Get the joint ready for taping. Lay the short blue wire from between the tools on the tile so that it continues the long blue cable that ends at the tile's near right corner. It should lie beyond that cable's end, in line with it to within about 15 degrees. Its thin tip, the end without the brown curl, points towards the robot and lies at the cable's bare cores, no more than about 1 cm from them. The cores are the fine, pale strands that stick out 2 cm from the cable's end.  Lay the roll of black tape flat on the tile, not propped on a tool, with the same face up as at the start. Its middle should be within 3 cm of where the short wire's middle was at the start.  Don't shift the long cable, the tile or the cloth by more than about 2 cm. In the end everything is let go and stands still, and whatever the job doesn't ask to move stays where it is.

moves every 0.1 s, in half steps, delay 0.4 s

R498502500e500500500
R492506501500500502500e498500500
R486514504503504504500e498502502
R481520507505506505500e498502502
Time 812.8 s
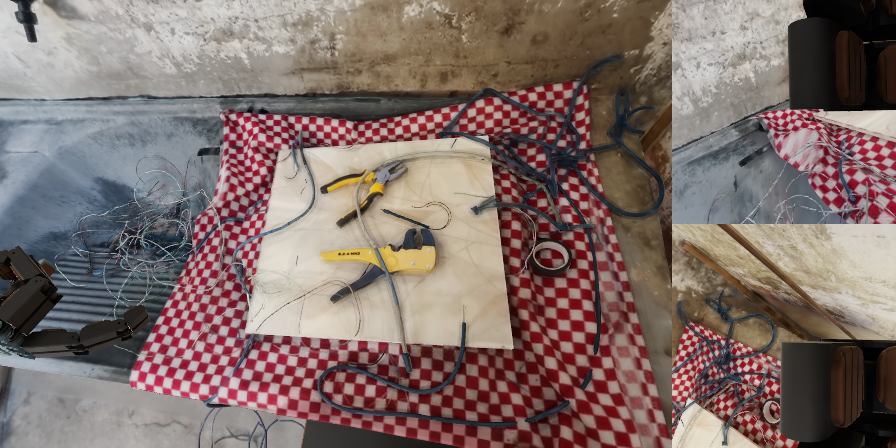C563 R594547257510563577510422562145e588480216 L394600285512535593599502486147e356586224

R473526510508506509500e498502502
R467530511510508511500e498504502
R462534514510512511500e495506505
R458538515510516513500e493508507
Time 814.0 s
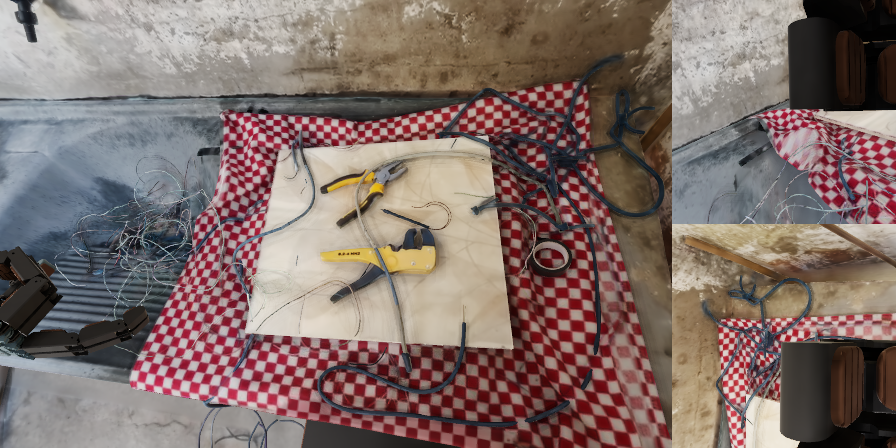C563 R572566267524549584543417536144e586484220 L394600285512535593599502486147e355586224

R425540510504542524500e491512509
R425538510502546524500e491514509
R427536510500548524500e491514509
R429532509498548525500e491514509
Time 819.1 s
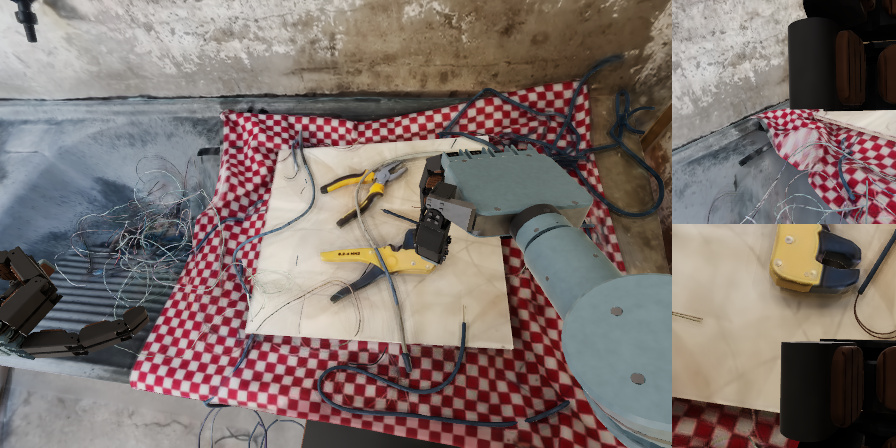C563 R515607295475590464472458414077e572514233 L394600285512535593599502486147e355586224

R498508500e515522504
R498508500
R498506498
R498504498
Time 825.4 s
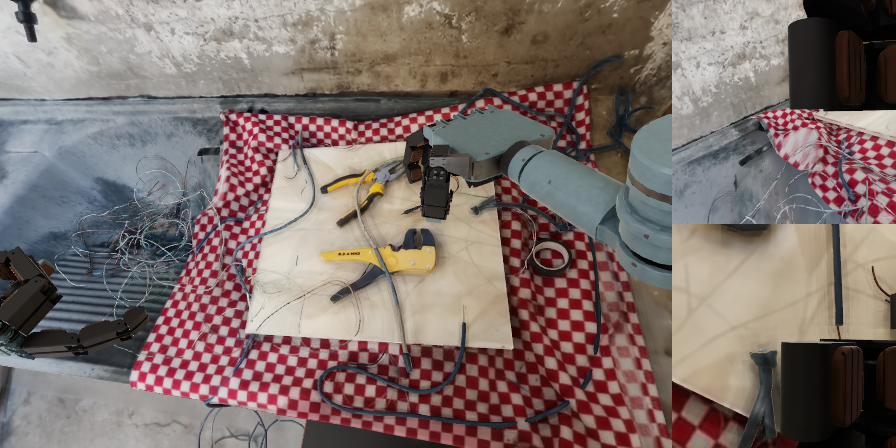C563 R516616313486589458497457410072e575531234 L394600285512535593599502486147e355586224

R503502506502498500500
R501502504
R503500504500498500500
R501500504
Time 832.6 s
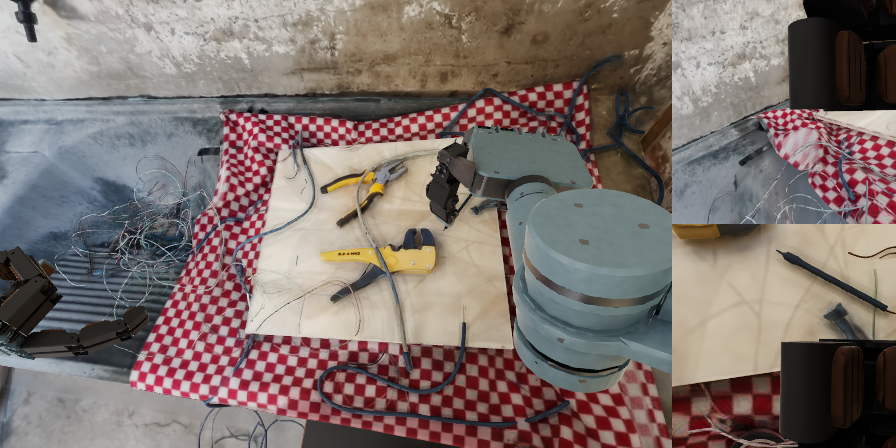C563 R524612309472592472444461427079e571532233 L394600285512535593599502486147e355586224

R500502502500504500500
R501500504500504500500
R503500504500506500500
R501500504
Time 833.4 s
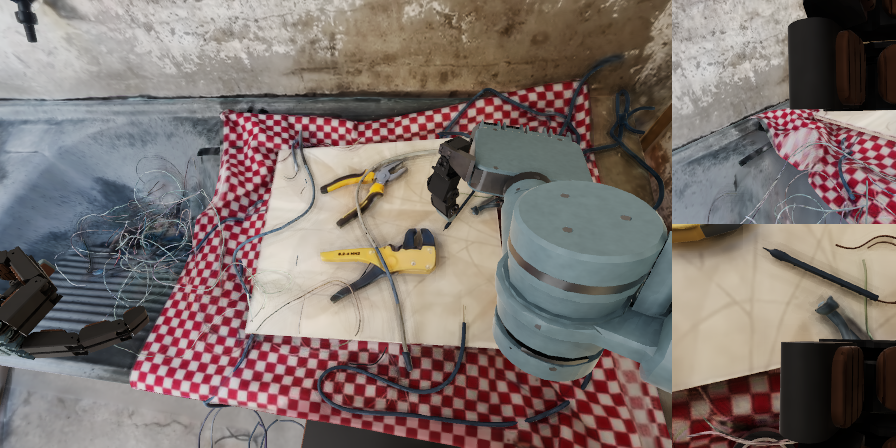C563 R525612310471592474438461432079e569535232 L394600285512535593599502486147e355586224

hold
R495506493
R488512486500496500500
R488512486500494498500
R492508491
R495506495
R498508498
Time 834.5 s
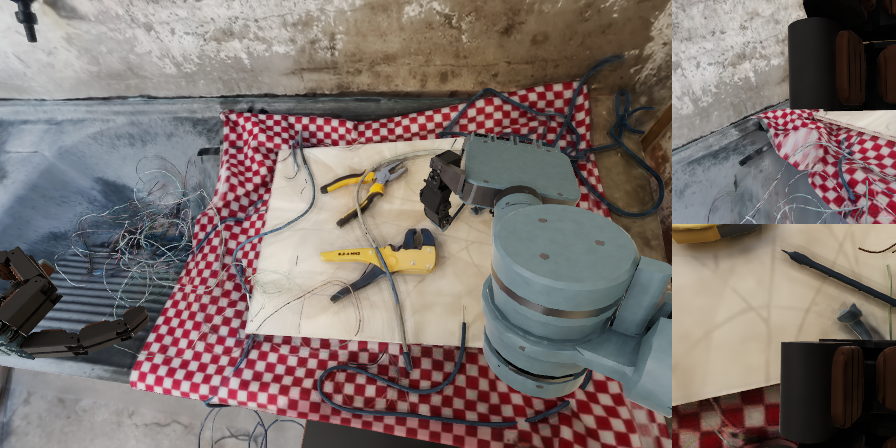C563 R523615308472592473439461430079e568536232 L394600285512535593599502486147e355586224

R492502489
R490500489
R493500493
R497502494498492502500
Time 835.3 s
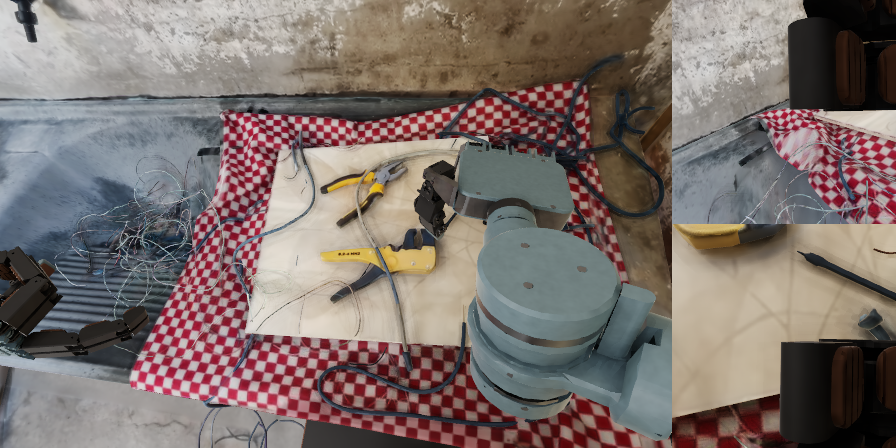C563 R521615305473593474440462430082e568538232 L394600285512535593599502486147e355586224

R499500494500488502500
R501502494498488500500
R501502494498490500500
R499500496500494502500
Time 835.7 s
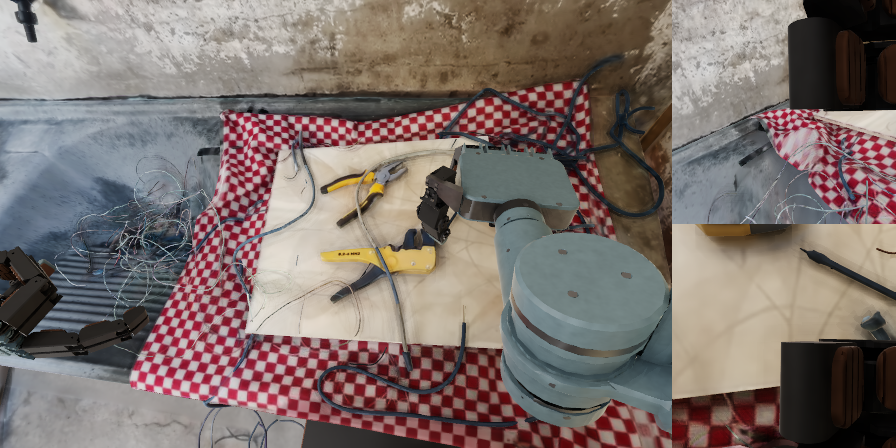C563 R521615304476593471447462424082e574538233 L394600285512535593599502486147e355586224

R499500496500492500500
R499502494500490500500
R501502494500488500500
R501500494498488500500
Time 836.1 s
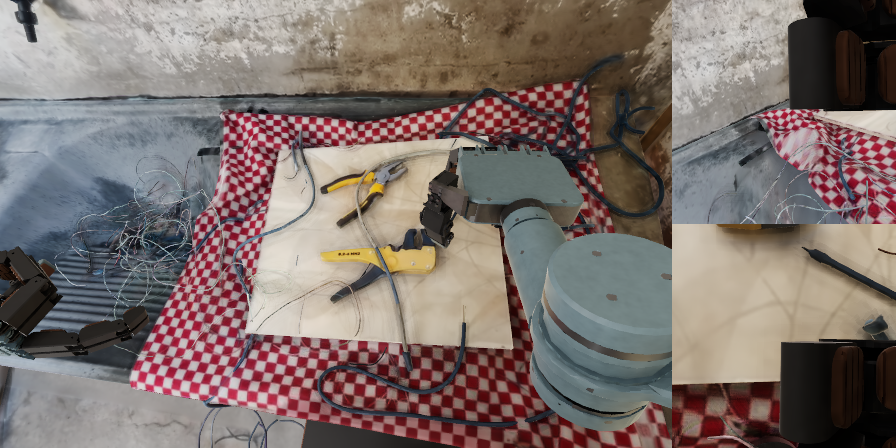C563 R521615303478592469453462420082e578537233 L394600285512535593599502486147e355586224

R499500496498494500500
R502500498500492500500
R499502496500486502500
R501502494500486502500
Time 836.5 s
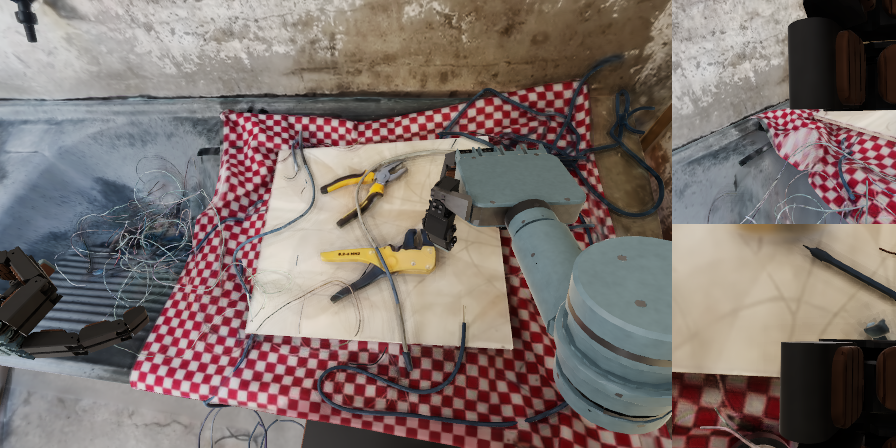C563 R521615302481592467460462417082e581536233 L394600285512535593599502486147e355586224

R503502493500490500500
R502500498
hold
hold
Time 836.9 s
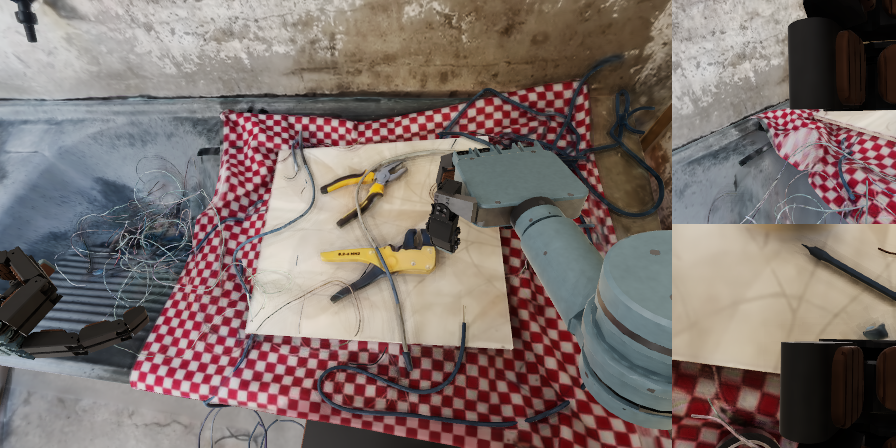C563 R521615301483592466467462414081e584535234 L394600285512535593599502486147e355586224

hold
R498502486500496500500
R500502474500492500500
R501500471498490500500
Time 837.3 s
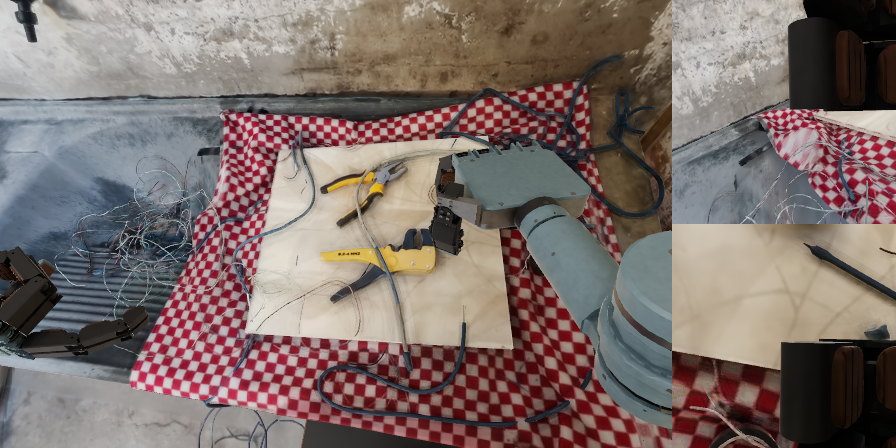C563 R522615301484592465470462413082e586534234 L394600285512535593599502486147e355586224

R501500482498492500500
R501500484500494500500
R500502478500492500500
R500502476500492500500
R501500480500494500500
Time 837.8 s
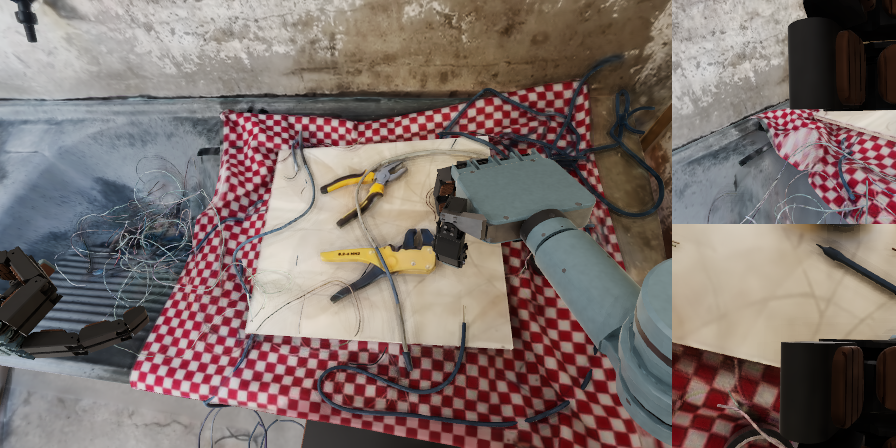C563 R521615297486592464475462411083e589533233 L394600285512535593599502486147e355586224

R500502488
R502502489498498500500
R506500485498496500500
R506500485
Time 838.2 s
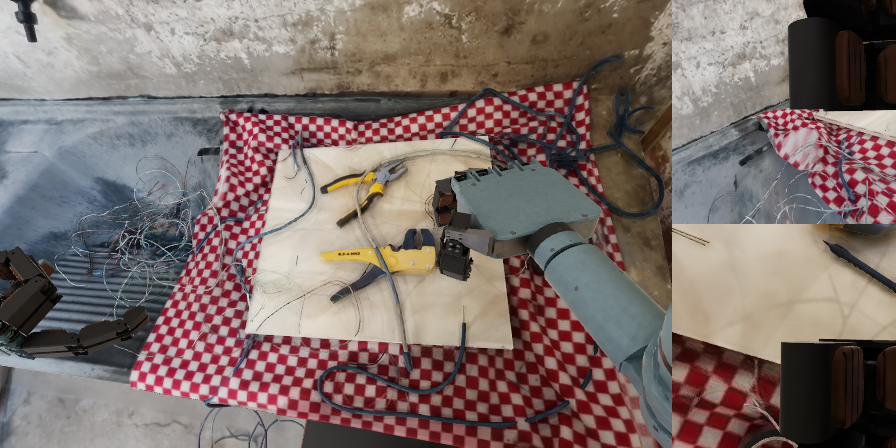C563 R521615292488592464480462410083e592532233 L394600285512535593599502486147e355586224

R504502487
R504502489500498500500
R504500489
R503500491500498500500
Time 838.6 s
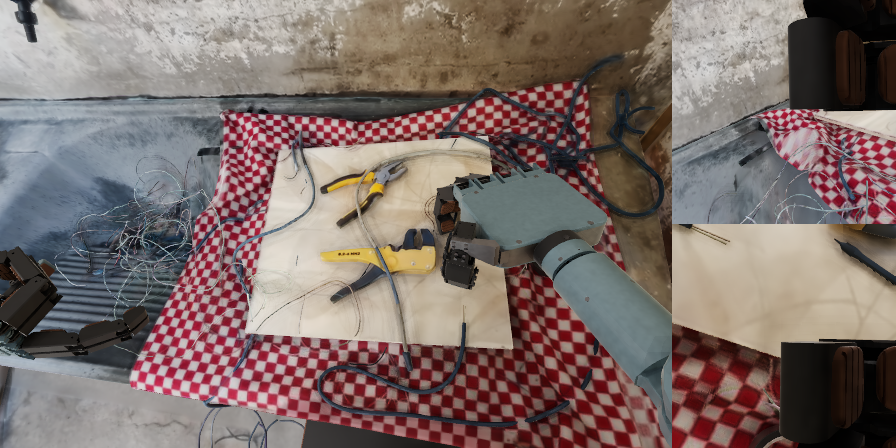C563 R522615290488592463482461410084e593531233 L394600285512535593599502486147e355586224

R503502491
R503502491500498500500
R503500493
R503500493
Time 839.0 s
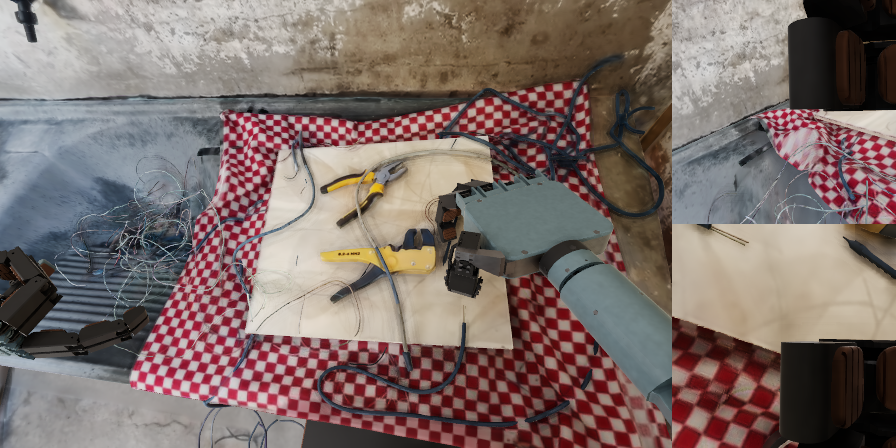C563 R522615287489592463483462409085e595531233 L394600285512535593599502486147e355586224

R503502493
R501502494500498500500
R501502494
R503500495
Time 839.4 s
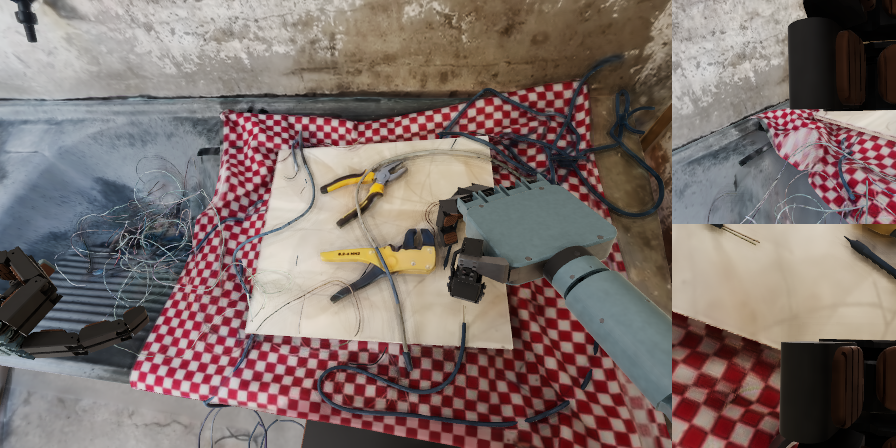C563 R523615286489592463484462409085e596531233 L394600285512535593599502486147e355586224

R503500495
R501500496498498498500
R501500496
R503502495
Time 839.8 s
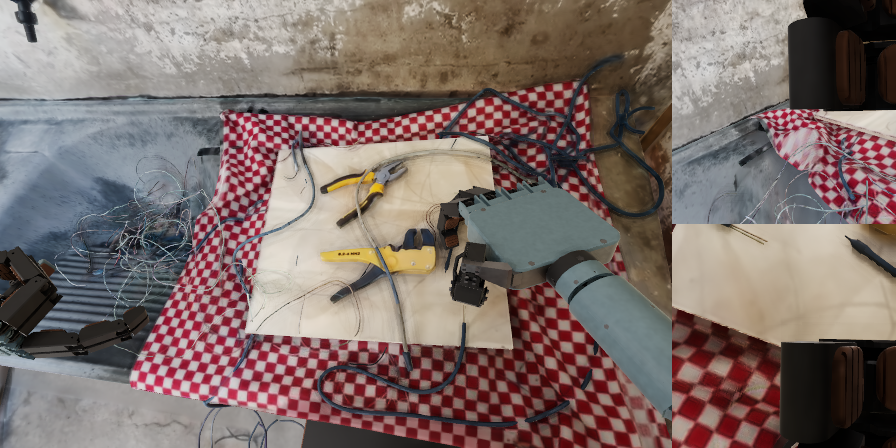C563 R523615285489592463485462409085e597531232 L394600285512535593599502486147e355586224

R503502493
R503500493
R501502496500498500500
R502502498
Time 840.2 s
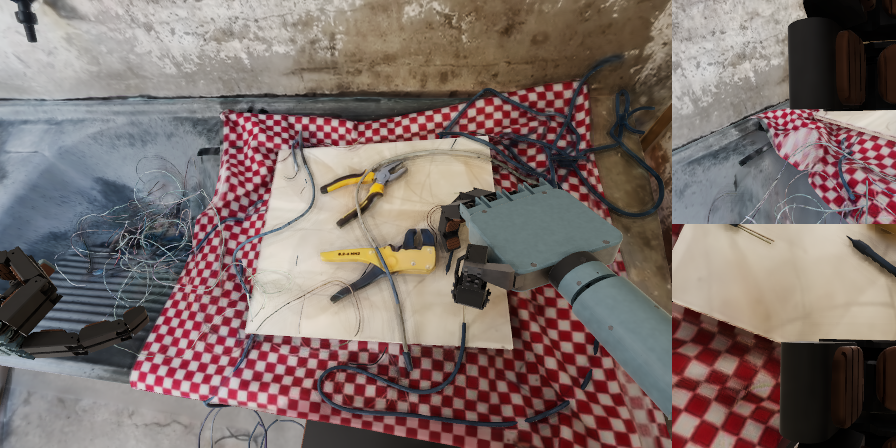C563 R523615284490592462486461409085e597530232 L394600285512535593599502486147e355586224

hold
hold
hold
hold
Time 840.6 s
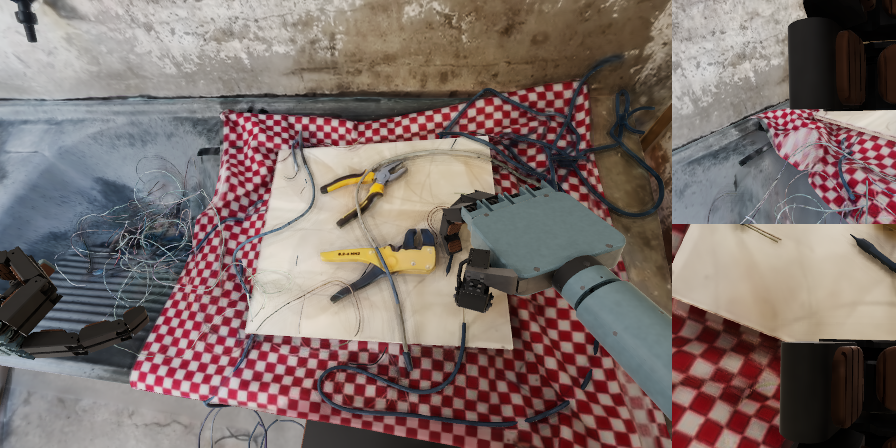C563 R524615283491592462486461409085e598530232 L394600285512535593599502486147e355586224

R500500498
R500498498
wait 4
R500498500
R500496500
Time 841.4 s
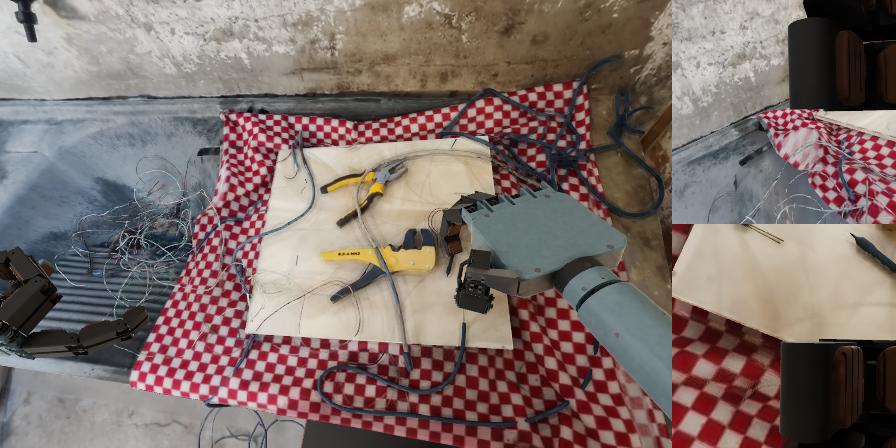C563 R524615283491592462486461409085e598530232 L394600285512535593599502486147e355586224

hold
hold
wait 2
Re483478505
Re463456508
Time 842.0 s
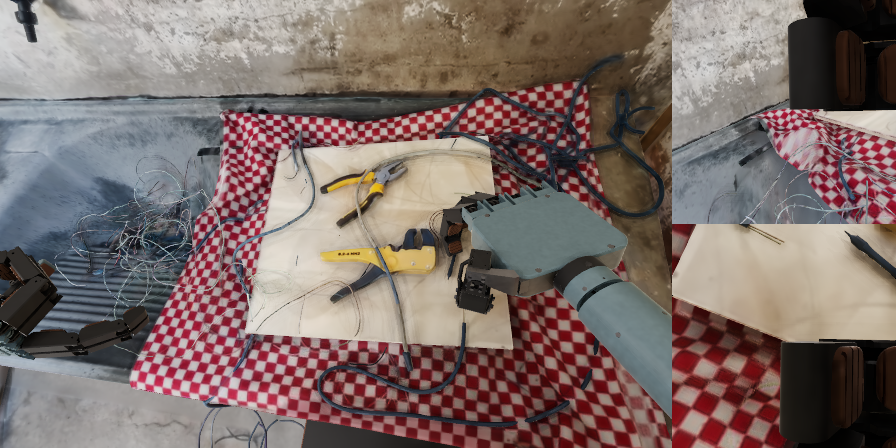C563 R524614283491592462486461409083e598529232 L394600285512535593599502486147e355586224

Re453452508
Re450454504
Re450460502
hold
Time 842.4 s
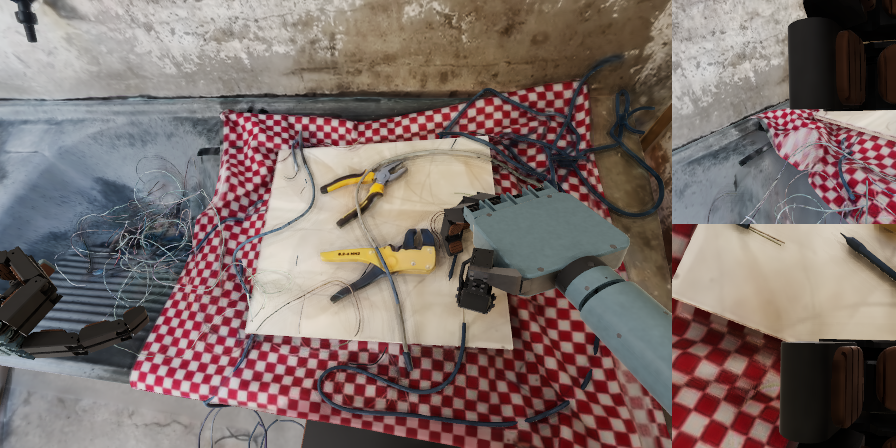C563 R524614283489592462486460409082e595526233 L394600285512535593599502486147e355586224

hold
hold
hold
hold
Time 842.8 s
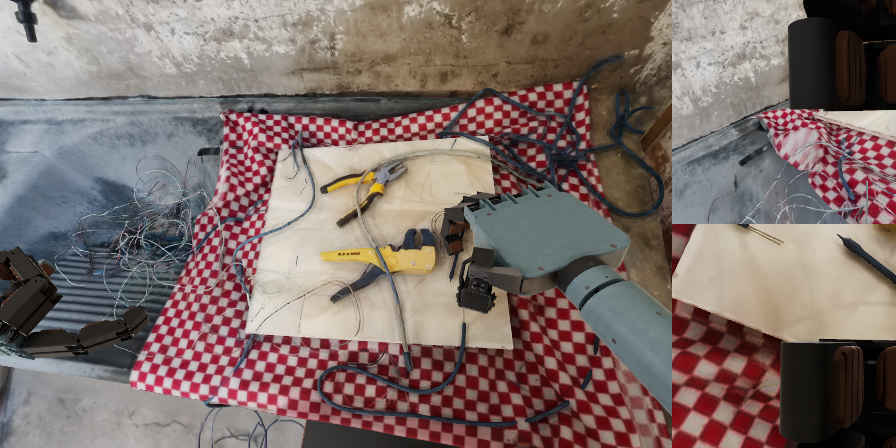C563 R524614283490592462486461409082e586518234 L394600285512535593599502486147e355586224

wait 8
R501496496502496500500
R505496491
R507498491500496498500
R505498491500494498500
R505498493
R505498493502496500500
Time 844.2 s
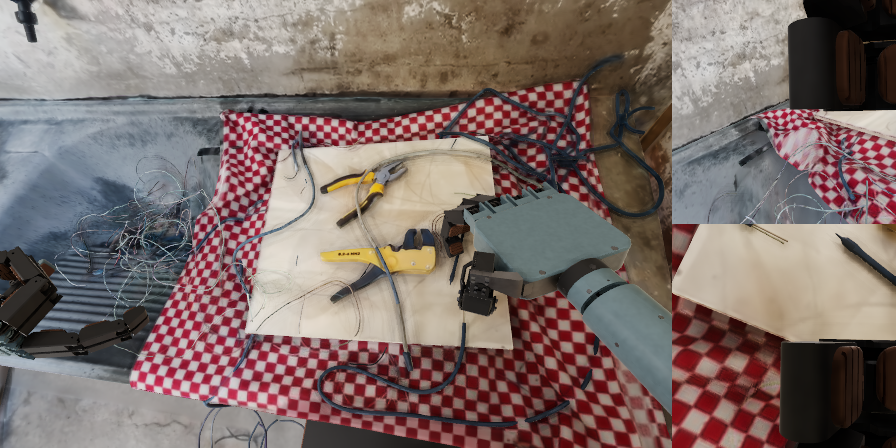C563 R524614282490592462488461409082e587518234 L394600285512535593599502486147e355586224

R503498493
R503498495500496498500
R503498495
R504496497
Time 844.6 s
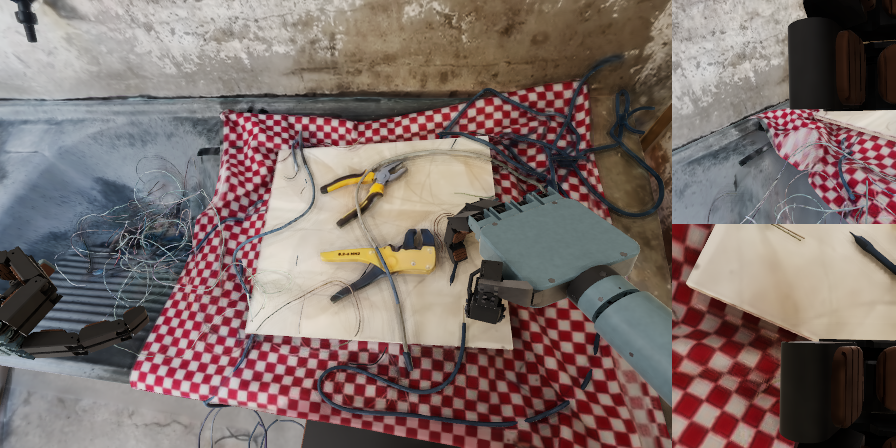C563 R526614280491592462490461408084e589517233 L394600285512535593599502486147e355586224

R502498498500496500500
R502498498
R504498497
R502498498
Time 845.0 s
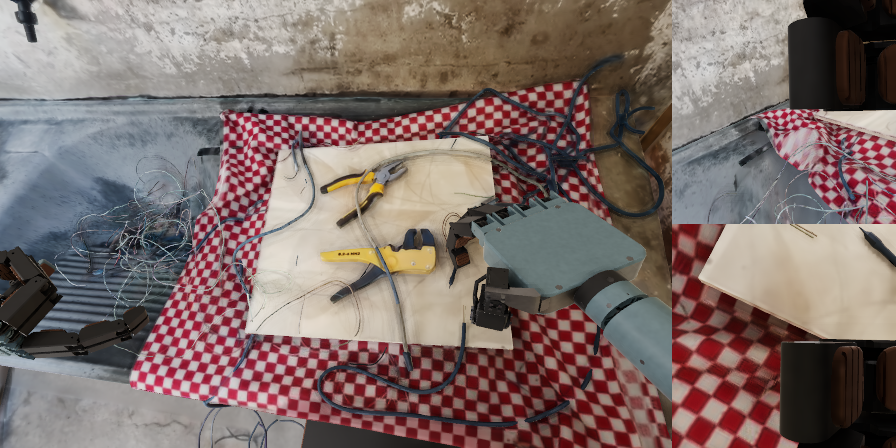C563 R526614278492592462492461408083e590517233 L394600285512535593599502486147e355586224

R502498498502498498500
R504498497
R502496498500496498500
R502496498
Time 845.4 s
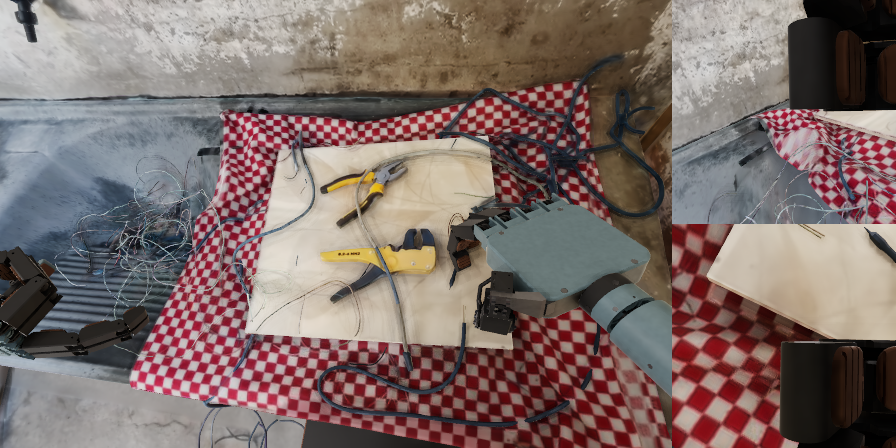C563 R527614277492592461493461408081e591517233 L394600285512535593599502486147e355586224

R504498499
R504498499502498500500
R502498498
hold
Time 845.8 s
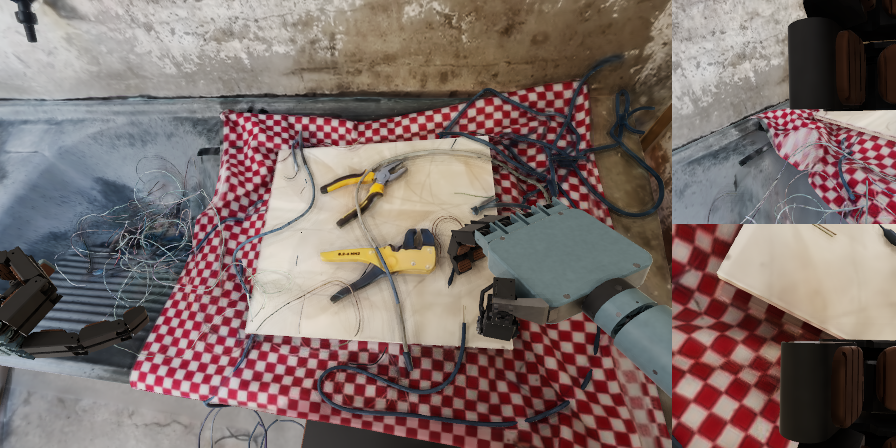C563 R527615276494592461495460408078e592516233 L394600285512535593599502486147e355586224

hold
hold
hold
hold
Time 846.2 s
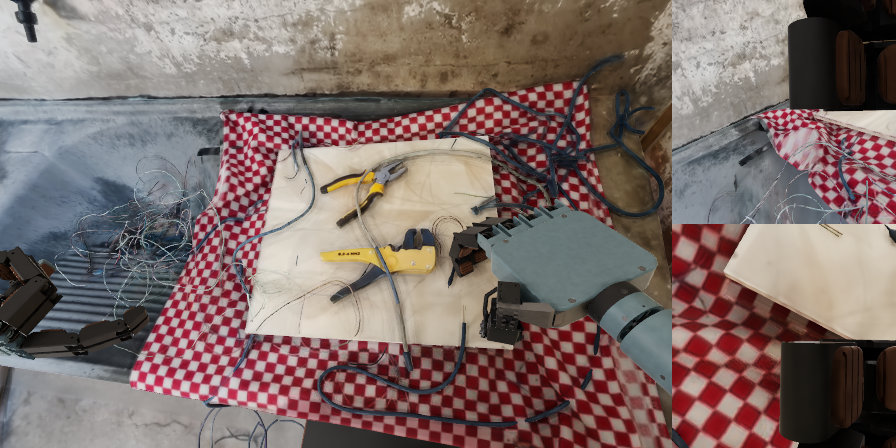C563 R528615275494592461496461408078e593516233 L394600285512535593599502486147e355586224

hold
hold
hold
hold
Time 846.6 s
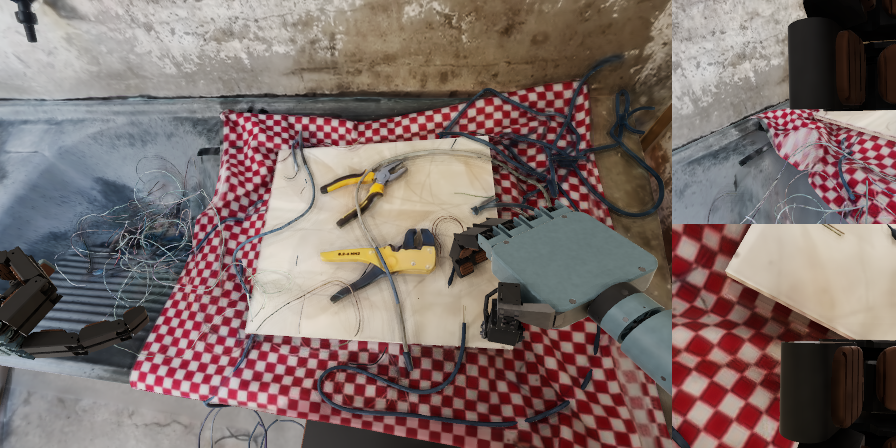C563 R528615275494592461496461408078e592516233 L394600285512535593599502486147e355586224

hold
R500490502
R501480506
R494484515496506499500
R487490520491514497500
R485490519493514497500
R485492519493514497500
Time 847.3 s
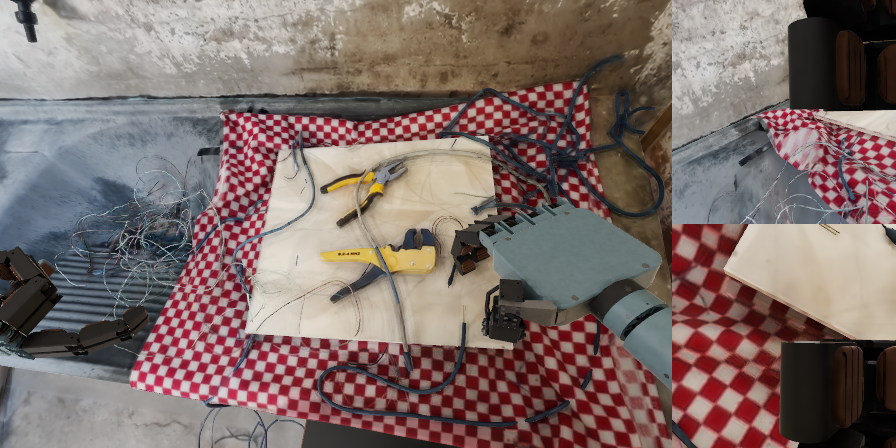C563 R528613276494592461495461408078e591514233 L394600285512535593599502486147e355586224

R487494518492514499500
R486492516494512499500
R492494513496508499500
R492498511496508501500
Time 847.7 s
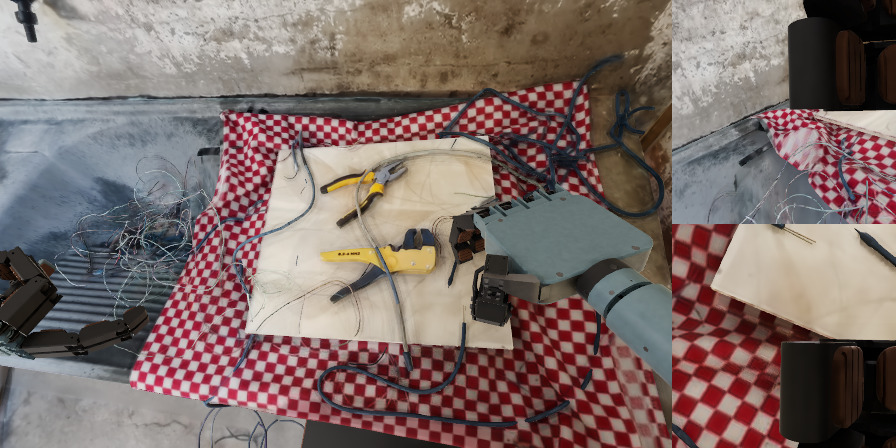C563 R526611279493590457486456411078e586510232 L394600285512535593599502486147e355586224

R492500513496510499500
R492500511496508499500
R492500511496506501500
R494500511496506501500
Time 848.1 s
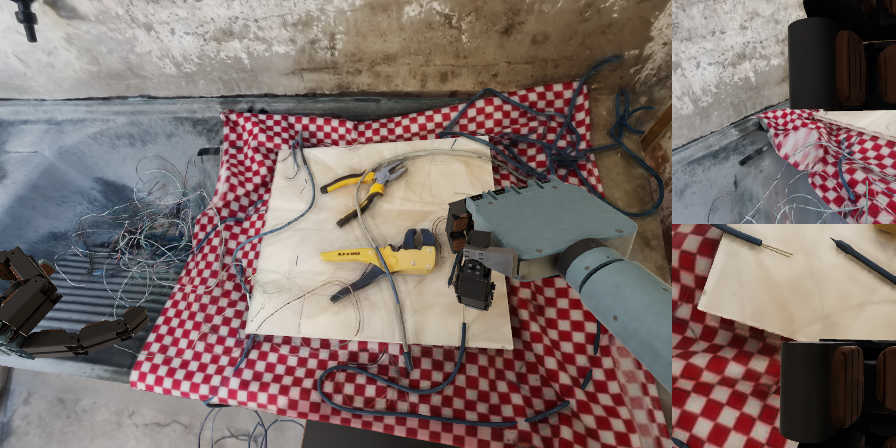C563 R524610283490588453478452415078e581509232 L394600285512535593599502486147e355586224

R495500509496506501500
R495502507
R495500507498504500500
R497500507498506500500
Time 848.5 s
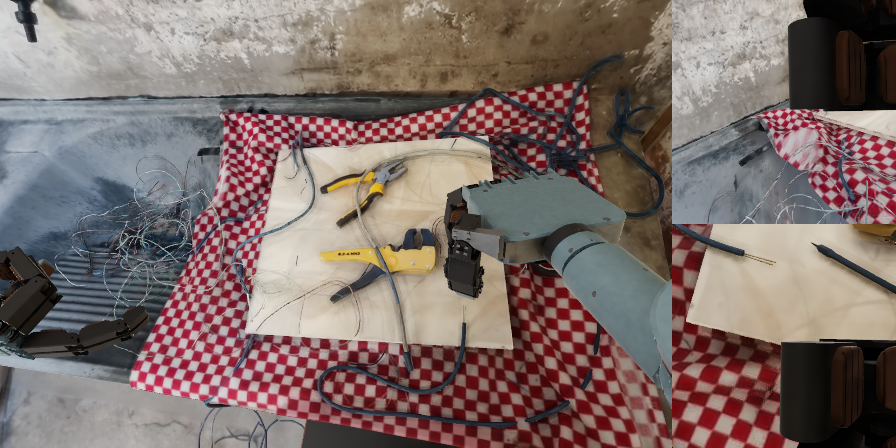C563 R523610285488586451473450418078e578509232 L394600285512535593599502486147e355586224

R497500507498504500500e505512503
R497502505498504498500e507512503
R495500505
R497500505498502500500
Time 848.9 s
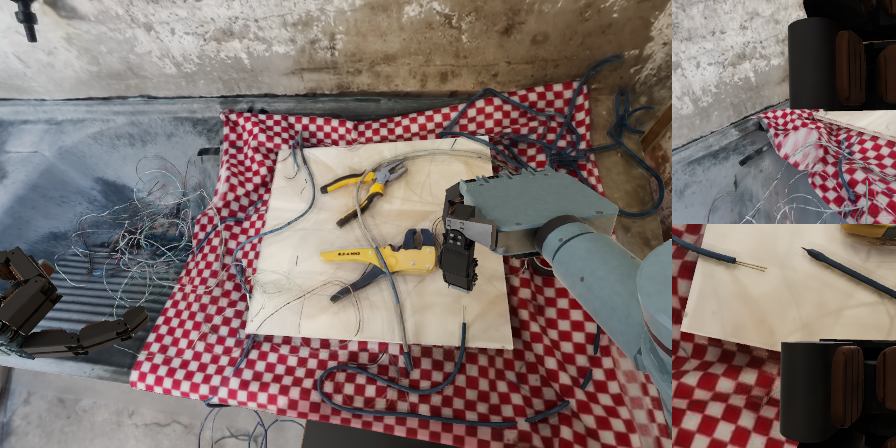C563 R522610287486585450470448420078e577510232 L394600285512535593599502486147e355586224

R499500504498504500500
R497500505
R496500503498502500500
R496500503
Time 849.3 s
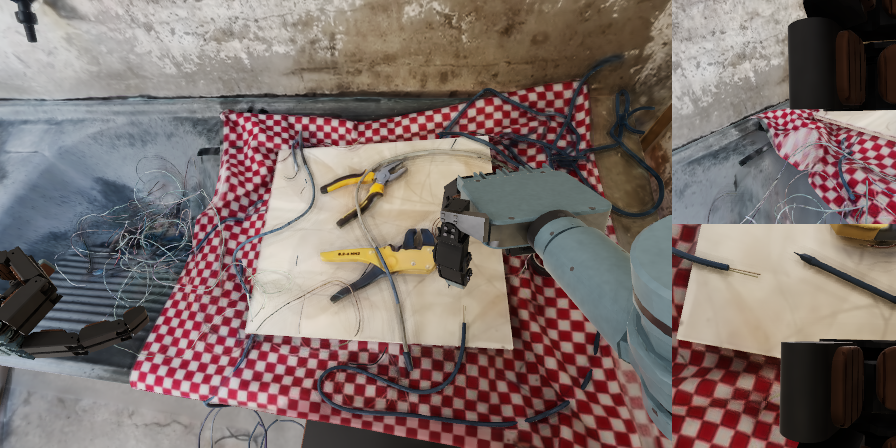C563 R522610288485585449468447421078e577511233 L394600285512535593599502486147e355586224

R497500505498502500500
R499502504498504500500
R497502505e507514503
R496500503498502500500e507514503
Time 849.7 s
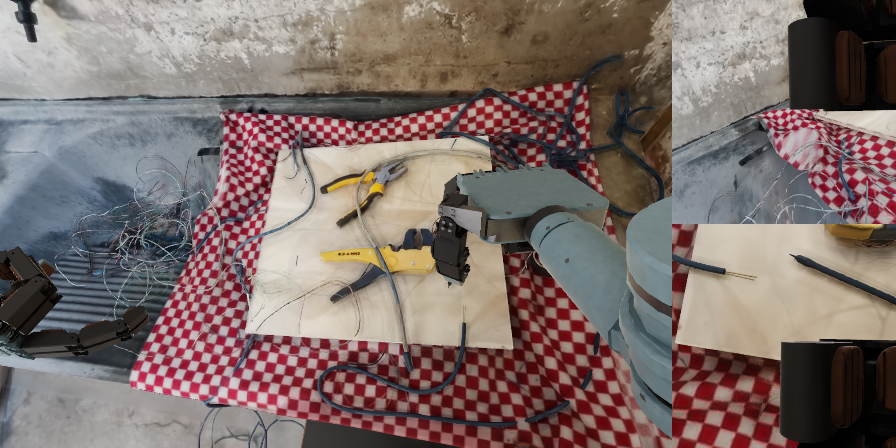C563 R521610289484584448466446423078e576512233 L394600285512535593599502486147e355586224

R497500505
R498500502498502500500
hold
hold
